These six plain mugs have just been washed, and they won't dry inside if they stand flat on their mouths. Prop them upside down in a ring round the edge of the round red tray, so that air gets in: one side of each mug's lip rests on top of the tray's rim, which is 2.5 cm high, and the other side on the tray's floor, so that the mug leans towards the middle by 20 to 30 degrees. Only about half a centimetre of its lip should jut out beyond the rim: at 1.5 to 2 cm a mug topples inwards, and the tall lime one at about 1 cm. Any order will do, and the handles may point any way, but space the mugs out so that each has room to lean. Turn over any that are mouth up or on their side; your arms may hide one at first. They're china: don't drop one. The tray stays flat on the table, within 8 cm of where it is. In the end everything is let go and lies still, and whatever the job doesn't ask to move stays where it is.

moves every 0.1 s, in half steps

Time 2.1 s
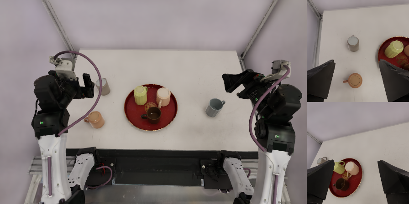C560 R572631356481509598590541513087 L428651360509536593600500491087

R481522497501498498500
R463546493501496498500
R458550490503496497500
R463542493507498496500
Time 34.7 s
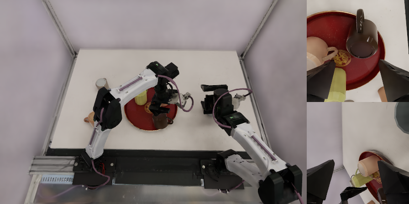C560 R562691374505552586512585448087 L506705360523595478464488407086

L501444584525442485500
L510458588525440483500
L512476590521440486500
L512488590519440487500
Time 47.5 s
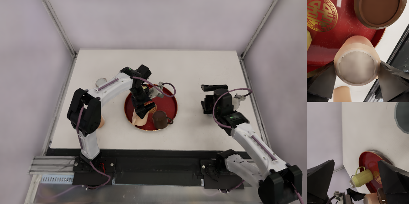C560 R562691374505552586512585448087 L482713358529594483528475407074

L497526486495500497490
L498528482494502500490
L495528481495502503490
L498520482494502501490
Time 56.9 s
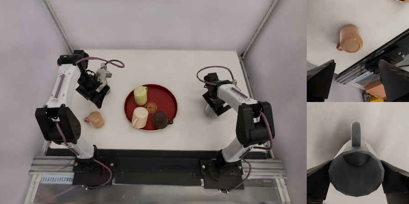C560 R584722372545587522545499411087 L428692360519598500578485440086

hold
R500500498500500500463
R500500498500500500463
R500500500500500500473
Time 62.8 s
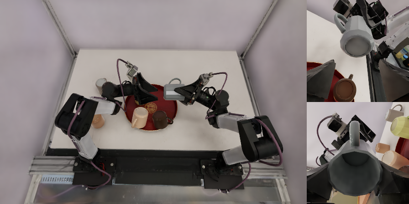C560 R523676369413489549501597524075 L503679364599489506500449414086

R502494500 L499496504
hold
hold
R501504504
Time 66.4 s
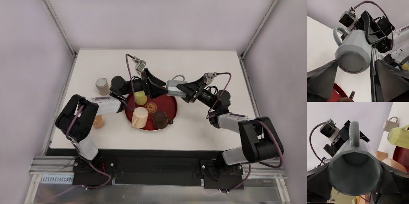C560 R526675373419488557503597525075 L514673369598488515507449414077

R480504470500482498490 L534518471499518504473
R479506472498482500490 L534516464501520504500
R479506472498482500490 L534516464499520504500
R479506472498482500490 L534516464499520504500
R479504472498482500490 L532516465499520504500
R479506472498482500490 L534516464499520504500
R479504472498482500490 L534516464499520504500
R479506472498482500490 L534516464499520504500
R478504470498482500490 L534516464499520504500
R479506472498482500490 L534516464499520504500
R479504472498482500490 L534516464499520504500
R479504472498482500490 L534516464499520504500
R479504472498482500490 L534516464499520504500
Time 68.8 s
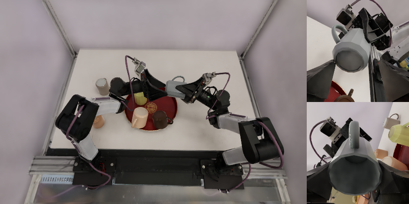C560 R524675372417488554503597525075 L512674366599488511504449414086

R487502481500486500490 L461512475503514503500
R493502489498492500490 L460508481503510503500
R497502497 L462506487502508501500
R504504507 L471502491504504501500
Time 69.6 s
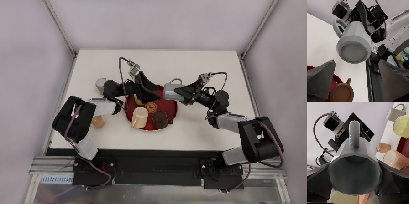C560 R522675368413488548501597525075 L505675363599489506500449414086

R504502507 L478516502
R503502505 L482518501
R503502505 L486518502
R501502504 L492520502
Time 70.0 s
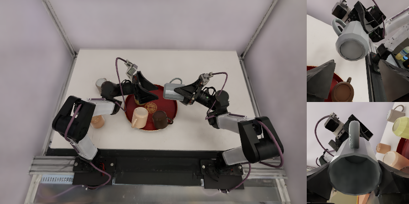C560 R522675369413488549501597525075 L504675363599488506499450413086

L495520503
L495522503495500503500
L495522505495500503500
L495522505495500503500
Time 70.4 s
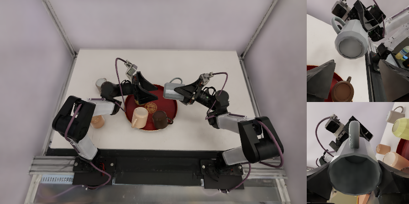C560 R523675369414488549501597525075 L503676363599488506499450413086

L497516505
L499510502
hold
hold
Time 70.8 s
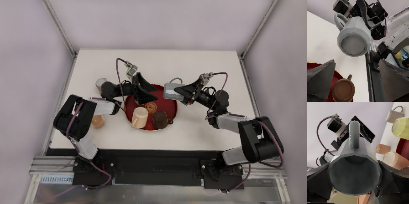C560 R523675369414488550501597524075 L503677364599490506499449414086

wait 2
R502496500504496499490 L513496503
R504492501506492500490 L522494505
R504488501508490500490 L529492507
R504486501510490499490 L525492510
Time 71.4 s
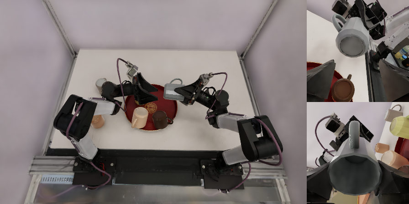C560 R523677370413490549501597523075 L504678363599490505499448415086

R501480496510486499490 L530488511
R496476491513484501490 L528484513
R496478491510482499490 L530484513
R496482491510484499490 L528484513
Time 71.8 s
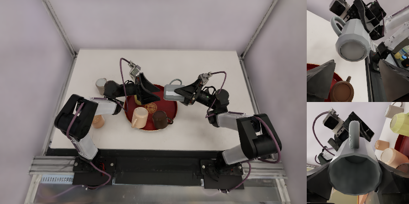C560 R523677369411490545501597523075 L506678363599491505499447415086

R499480494508486500490 L527488510
R500480498509490502490 L527490508
R500480500509492502490 L522488507
R500480500509494502490 L519488510
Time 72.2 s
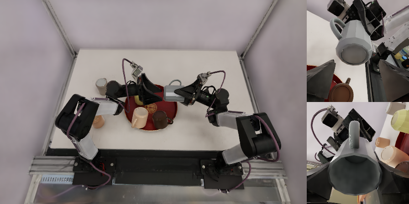C560 R522678368410491542501597523075 L508678363599491505499447415086

R500478500509496502490 L513486511
R500480502509496502490 L513486511
R500486500507498502490 L513486509
R500494500 L513486509
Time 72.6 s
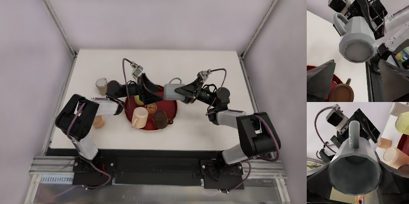C560 R522675368409488539499596528075 L508678363599490506500447415086

L512488507
R500504500 L508492506
R500504502 L503498503
R500506502
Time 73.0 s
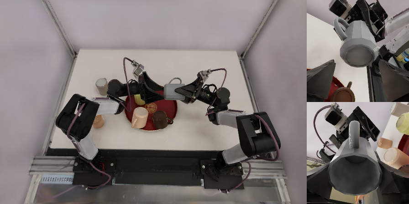C560 R522674368409487539499596528075 L510677364599490507500448414086

R500504502
R500504502
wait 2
L513496501
L526494504498500500500
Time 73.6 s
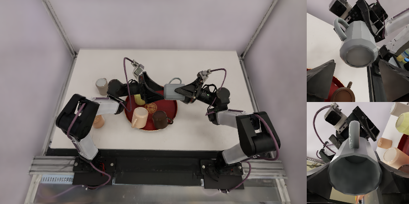C560 R522675368409488539499596528075 L510677364599490506500448414086

L526494504
L528496503
L521500503
L522500505
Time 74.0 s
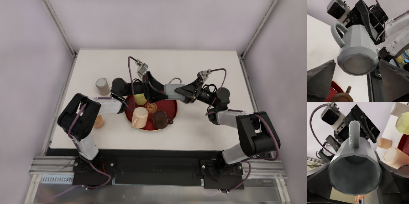C560 R522675368409488539499596528075 L514676364599490506500448415086

L517500502
L517498504
L515498502
L515496502
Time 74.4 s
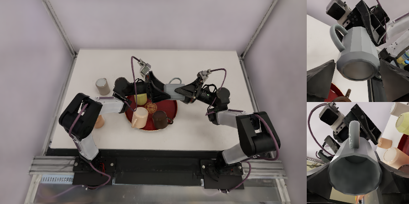C560 R522675368409488539499596528075 L517676365599490506500447415086

L510498498
L503500495
L501500496502500500463
L499500496502500500463
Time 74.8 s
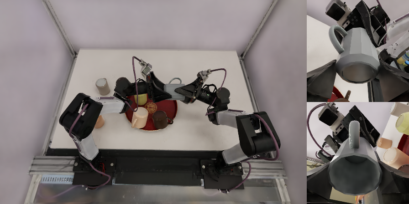C560 R522675368409488539499596528075 L518676364599490507500447415074

L499500496502500500473
L499502496502500500478
L499500496502500500477
L499500496502500500477
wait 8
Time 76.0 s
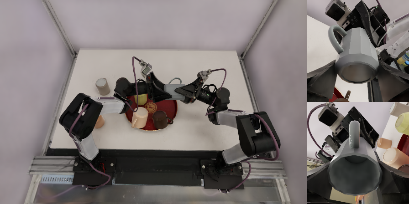C560 R522675368409488539499596528075 L518676364599490507501447415072

hold
hold
hold
R500500500498500500514
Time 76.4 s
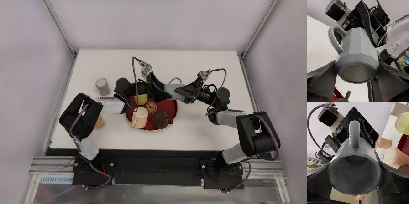C560 R522675368409488539499596528075 L518676364599490507501448415072

R500500500498500500512
R500500500498500500511
L500492500
L500490500
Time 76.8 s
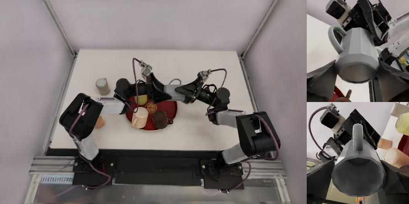C560 R523675369409487540499596527086 L518677364599491507501449414073

L500490500
L500490500
R524504480501498498500 L500490500
R548508463504496499500 L500492500
R552508460 L500490502
R546512439497496497500 L499488504
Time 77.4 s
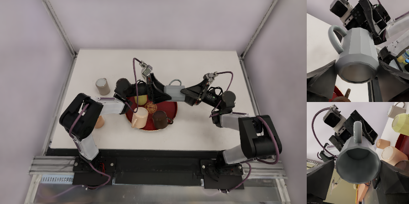C560 R530675367411487543499596527086 L518678363599491506500447415073

R536516421491494496500 L499488504
R523516428490494494500 L499490504
R514518426481504490500 L485478514509490502490
R505524429469512485500 L472468521512482505490
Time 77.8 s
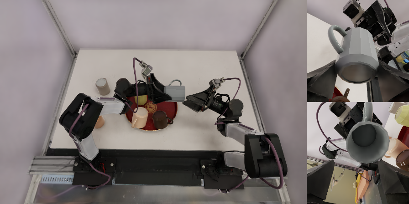C560 R534673356412488545501596528086 L518678363600492506501447416072

R524530447459518477500 L489472521515480519490
R542530479454522473500 L507478521517478527490
R561556530437524473500 L516506523514480538490
R575568553425524474500 L517536525509480545490
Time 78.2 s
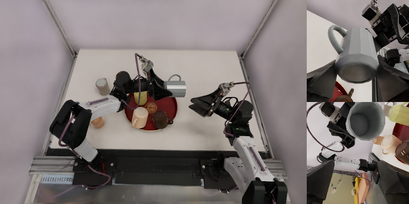C560 R541670353418501558513598517086 L518672366599501513512454412072

R558562533439514480500 L510550516504486540490
R552556520441506488500 L502562516503488545490
R550548512445502493500 L500560516505492546490
R543532506456500497500 L501540512507496537490
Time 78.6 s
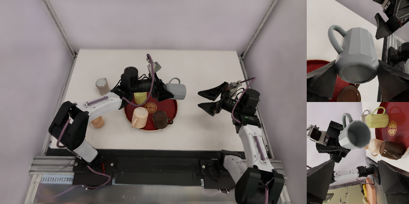C560 R552678362427524564520597487086 L519681368596522520527457414072

R546514501458502498500 L500538508510502539490
R541510490455500501500 L498548507509506543490
R543502481450502505500 L498558507508510549490
R538498472446502506500 L500568508507512554490
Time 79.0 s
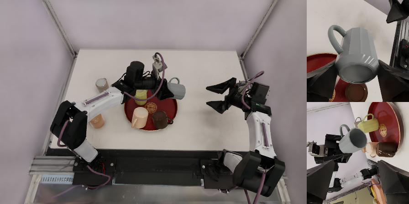C560 R562678365433537564520592467086 L519683371590538521535467412072

R512504460457496509500 L500580506506516556490
R496506460469494508500 L497588503505518559490
R487508466481492507500 L496590501504522557490
R488504476487492507500 L496588499504526557490
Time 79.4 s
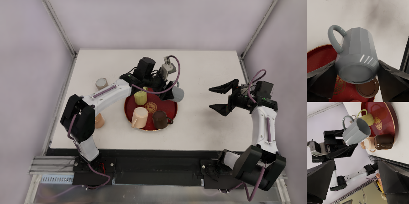C560 R564679362432545559519587455086 L519692374579559518537478410072

R490498484493494506500 L495586497502528555490
R491496488495494505500 L493580496498528550490
R494494491497494505500 L489570490496524542490
R494492493499496504500 L488560486494522534490
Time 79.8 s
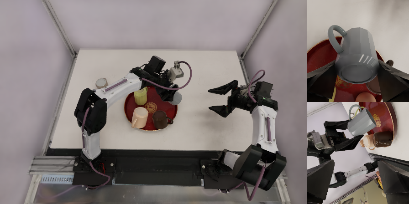C560 R563680361432546556519586452086 L519701376565575513533487406072

R495492497 L490550484495520528490
R495494497 L496542483495520522490
R496494499 L498538484494520518490
R498494499 L500536484494518516490
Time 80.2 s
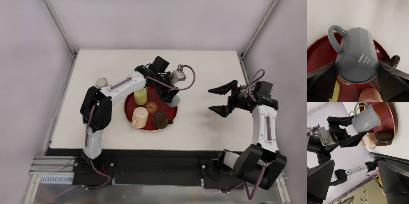C560 R563679360430546556518586452086 L518705377558581509529490405072

R498496500 L502536485494516516490
L502536483494516516490
L501530481493514512490
L499524480492512508490
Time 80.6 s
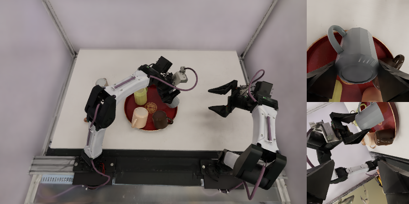C560 R563679360430545555518586453086 L519708377554584508526492404072

L497518480493510506490
L498516482493510504490
L500514484493510504490
L500514484493508504490
